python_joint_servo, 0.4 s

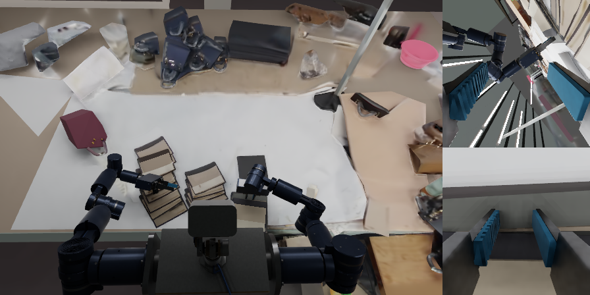R joints 146 -89 20 72 52 -93 -109, 411 -192 23, 1 2 -100, -12 -99 -3, 31. L joints -134 -84 114 -18 -106 101 -111, 411 197 149, -24 -97 -2, 60 -14 -79, 56. Camera -144 -6 1350, 55 -2 -84, -1 -100 2
right.servo_j([2.544, -1.547, 0.341, 1.262, 0.914, -1.627, -1.911])
right.gripper.move(0.031)
left.servo_j([-2.338, -1.460, 1.983, -0.307, -1.856, 1.767, -1.942])
left.gripper.move(0.056)

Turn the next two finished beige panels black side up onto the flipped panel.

right.servo_j([2.500, -1.526, 0.339, 1.371, 0.884, -1.661, -1.843])
left.gripper.move(0.055)
